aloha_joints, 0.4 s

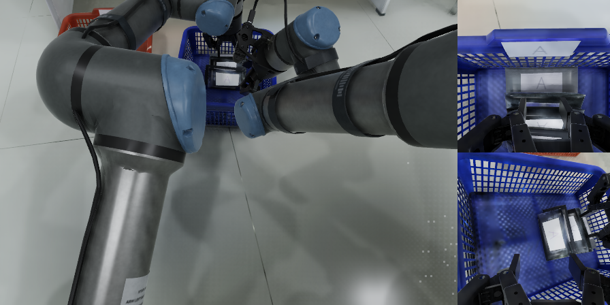R joints -62 -118 -107 -7 97 -50, 680 -59 112, 48 39 -79, 88 -27 40, 62. L joints -103 -149 -44 -65 93 -10, 846 -20 58, 22 -1 -98, -6 -100 -1, 44. Camera 0 -3 703, 60 -2 -80, -1 -100 2
[-1.806, -2.597, -0.770, -1.128, 1.617, -0.179, 0.51, -1.082, -2.061, -1.874, -0.123, 1.692, -0.872, 0.71]

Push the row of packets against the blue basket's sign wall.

[-1.806, -2.597, -0.770, -1.128, 1.617, -0.179, 0.51, -1.076, -2.125, -1.840, -0.093, 1.688, -0.868, 0.00]
